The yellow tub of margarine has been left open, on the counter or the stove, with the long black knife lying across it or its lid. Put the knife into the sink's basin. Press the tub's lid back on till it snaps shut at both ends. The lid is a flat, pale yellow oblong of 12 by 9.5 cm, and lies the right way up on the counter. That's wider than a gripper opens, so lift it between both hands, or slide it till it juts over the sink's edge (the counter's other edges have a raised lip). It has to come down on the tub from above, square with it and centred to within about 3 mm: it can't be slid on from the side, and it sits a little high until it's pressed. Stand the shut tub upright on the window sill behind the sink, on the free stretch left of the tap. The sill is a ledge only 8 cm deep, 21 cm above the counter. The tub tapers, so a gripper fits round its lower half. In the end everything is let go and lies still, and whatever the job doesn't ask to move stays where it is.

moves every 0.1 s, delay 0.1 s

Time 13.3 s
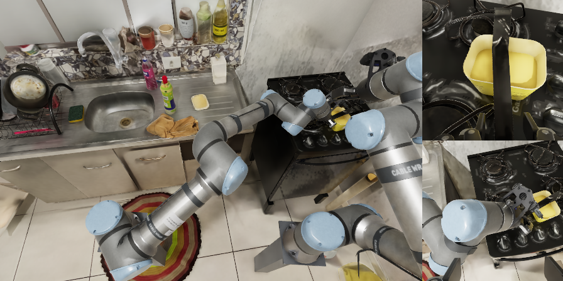C557 R615642383503586551600501492088 L645720425557577528545500411044

L501504502
L501504501
L501504501
L501505501
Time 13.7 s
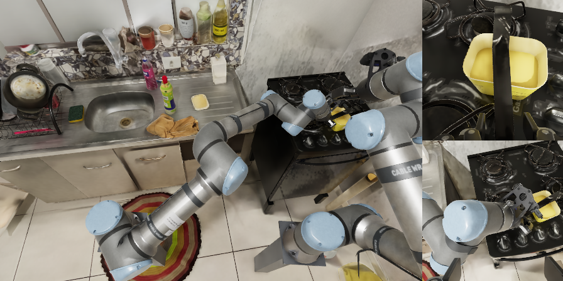C557 R615642383503586551600501492088 L645721425557577528545500411044

L502504501
L501503501
L501502501
hold
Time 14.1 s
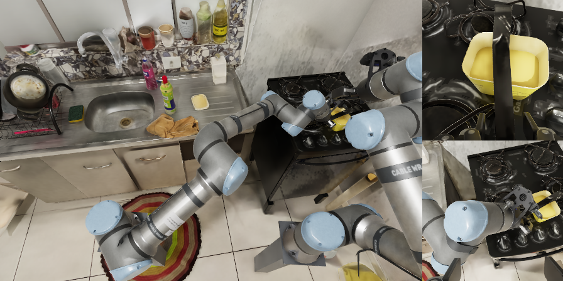C557 R615642383503586551600501492088 L645722425557577528545500411044

hold
hold
L501501501500500500460
L500501501500500500460
L500500500500500500460
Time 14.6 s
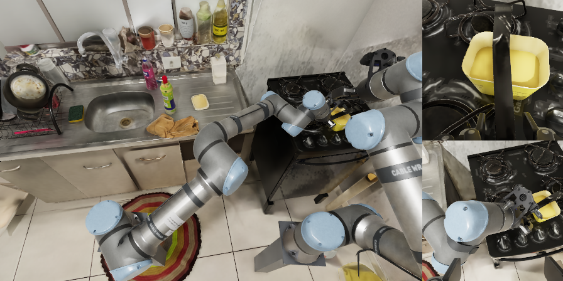C557 R615642383503586551600501492088 L646722425557577529545500411044

hold
L500500500500500500463
L500500500500500500477
L500500500500500500478
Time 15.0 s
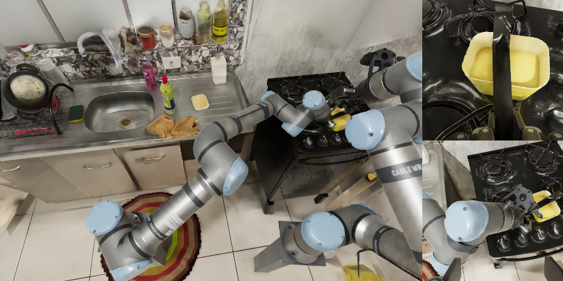C557 R615642383503586551600501492088 L646722425557577529545500411023

L500500500500500500478
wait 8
L499491500
L498481501
L484467506
L471452511
L455444517
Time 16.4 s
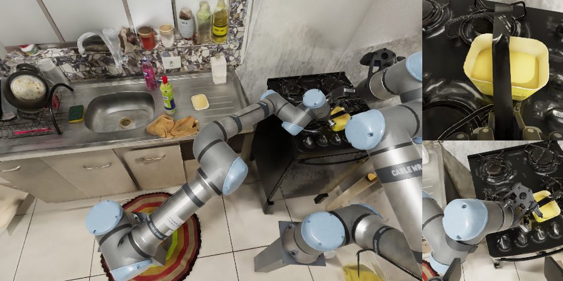C557 R615642383503586551600501492088 L645719426557577528545500411023

L443441520
L435439523
L448453518
L445453518501500501490
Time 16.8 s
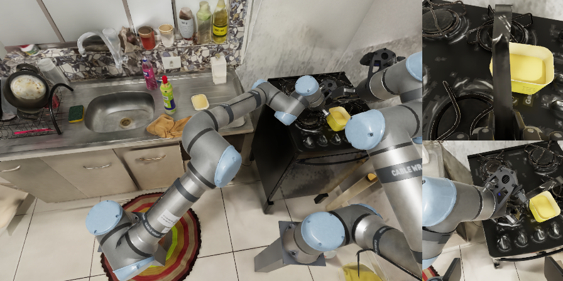C557 R615642383503586551600501492088 L630704430557577528545500411023

L444452519
L438448522
L433444524
L447456518
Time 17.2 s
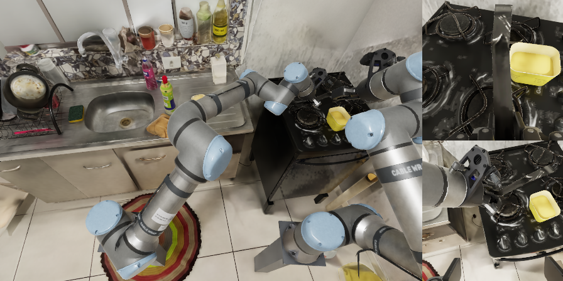C557 R615642383503586551600501492088 L617693435556578529545501411023

L445455519
L443453519
L438449521
L434445523500500501490
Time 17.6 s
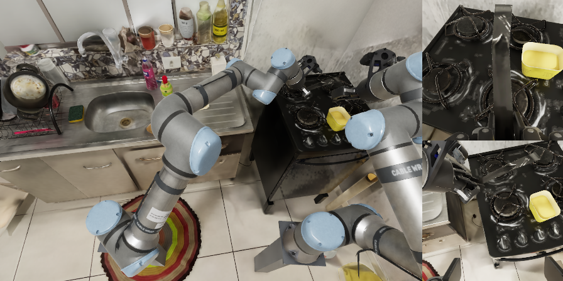C557 R615642383503586551600501492088 L603683439556578529545501411023

L432444523
L441451520
L450459517
L466471511
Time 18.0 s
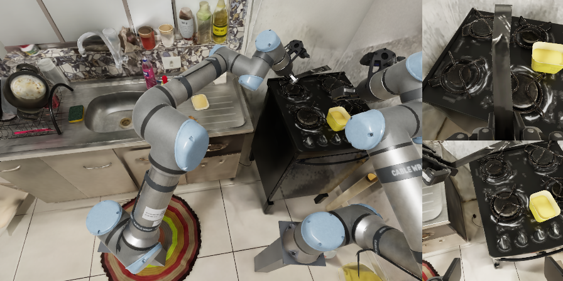C557 R615642383503586551600501492088 L588670444555578529545501411023

L479482506
L488489503
L494494501
L497496500
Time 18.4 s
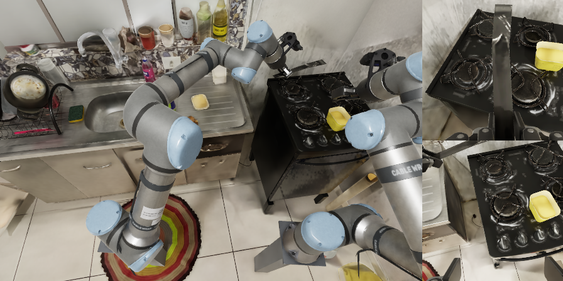C557 R615642383503586551600501492088 L583667446555578529545501411023

L498497500
L499498500
hold
hold
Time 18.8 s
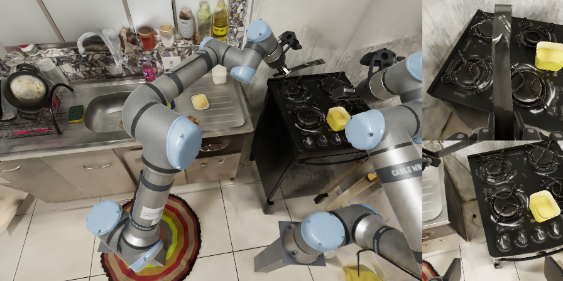C557 R615642383503586551600501492088 L582666446555578529545501411023

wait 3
L495503506
L478510522500499502490
L450521545501498504490
L415535572501497507490
L423531564500497506490
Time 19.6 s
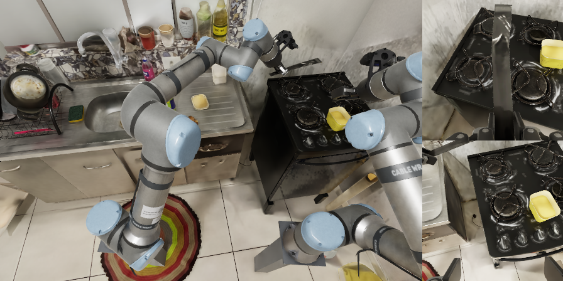C557 R615642383503586551600501492088 L575669452554579530546502411023

L393541580500497508490
L416531560500498506490
L381543575499498508490
L406533557499498506490
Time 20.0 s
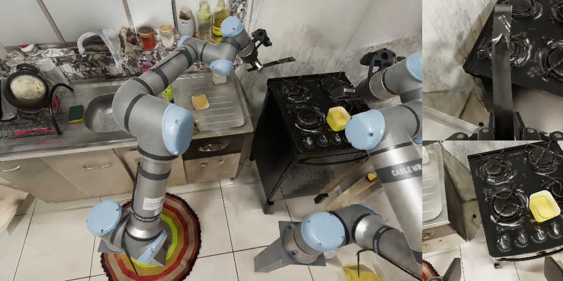C557 R615642383503586551600501492088 L555677467549582531547505412023

L365546570498497507490
L393536553498498505490
L351548561497497507490
L382537545498498505490
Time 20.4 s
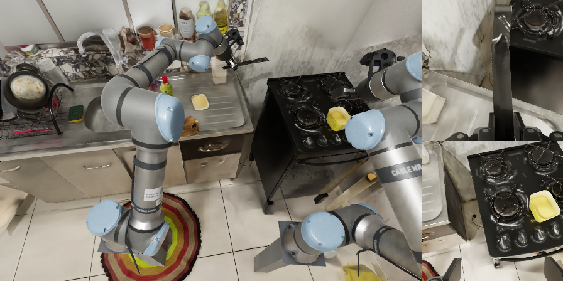C557 R615642383503586551600501492088 L527686481544585530549506413023

L340549549497497506490
L374538535498498504490
L405528524498498503490
L371538522497498503490
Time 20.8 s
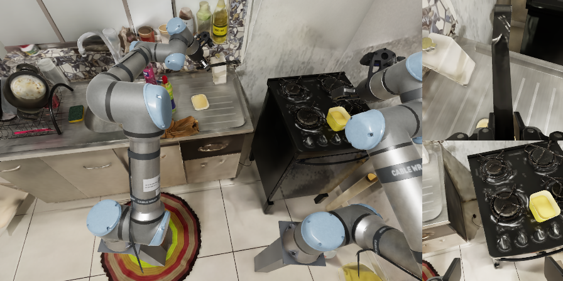C557 R615642383503586551600501492088 L490697492539588529550506414023

L399529515498498502490
L350543513497498502490
L380534508497498502490
L343544499497497501490
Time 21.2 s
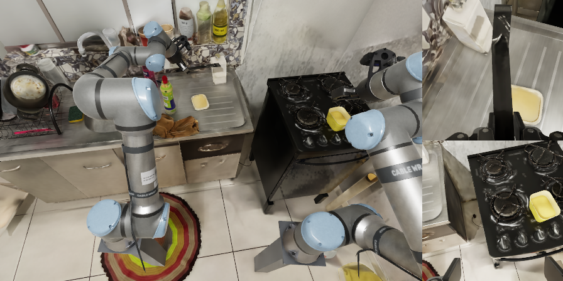C557 R615642383503586551600501492088 L461706495537589528552506414023

L379534496497498501490
L351541486497497500490
L387531486498498500490
L365537475498497499490
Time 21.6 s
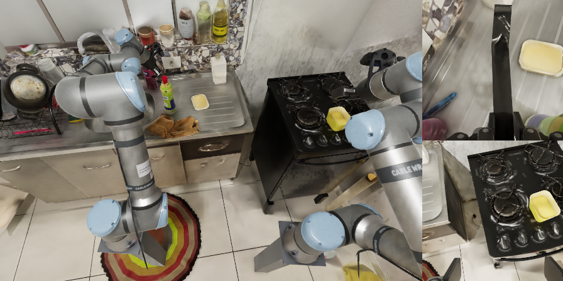C557 R615642383503586551600501492088 L428715493535590526553504415023

L398528478
L382533468498497498490
L378534460499497497490
L402527466499498498490
